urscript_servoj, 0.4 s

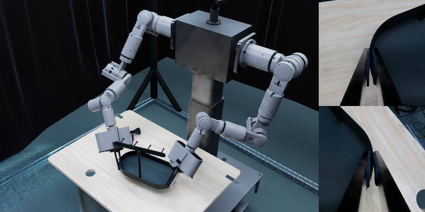R joints -58 83 67 -64 46 66 -50, 541 -101 76, 28 54 -79, 88 -48 -2, 5. L joints -94 -98 146 -99 24 82 -41, 465 145 77, 55 -14 -83, -23 -97 1, 3. Torso joints 156. Base. Camera 1345 862 1276, -62 -55 -56, -66 75 0
servoj([-1.0186, 1.4548, 1.1771, -1.1110, 0.7962, 1.1485, -0.8689]) # right
rq_move(242) # right
servoj([-1.6325, -1.7164, 2.5505, -1.7269, 0.4244, 1.4242, -0.7110]) # left
rq_move(246) # left
set_torso([0.156])
set_base([0.000, 0.000, 0.0000])

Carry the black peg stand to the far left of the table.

servoj([-1.0670, 1.5940, 1.1500, -1.1688, 0.4826, 1.0509, -0.4875]) # right
rq_move(255) # right
servoj([-1.8294, -1.4976, 2.3952, -1.6493, -0.0266, 1.2062, -0.3906]) # left
rq_move(255) # left
set_base([0.000, 0.000, -0.0002])
